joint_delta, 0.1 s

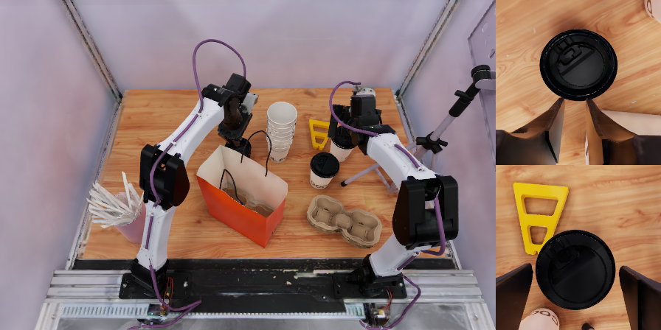R joints 6 95 70 -16 11 10, 448 -286 143, 75 -12 -65, -15 -99 1, 86. L joints -28 126 123 -66 -1 -1, 423 81 131, 31 -15 -94, -45 -89 -1, 21. Camera -166 22 945, 52 2 -85, 0 -100 -2

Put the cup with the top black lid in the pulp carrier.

R500506488520500500500 L500500500500500500499
